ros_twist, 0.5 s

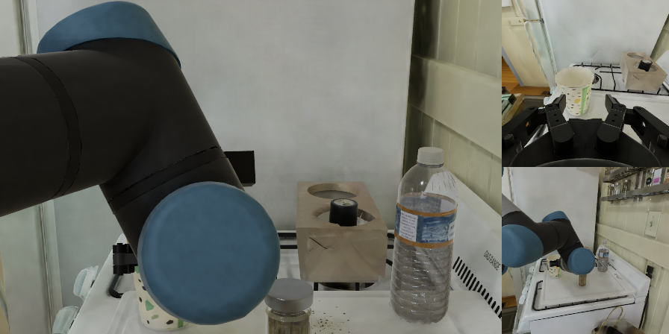R 419 -3 178, 8 91 -40, 100 -9 -1, 64. Camera 347 -569 429, 22 94 -27, 97 -23 0

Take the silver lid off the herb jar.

twist: {linear: {x: 0.095, y: -0.103, z: -0.005}, angular: {x: 0.00, y: 0.00, z: 0.00}}
gripper: {position: 0.064}
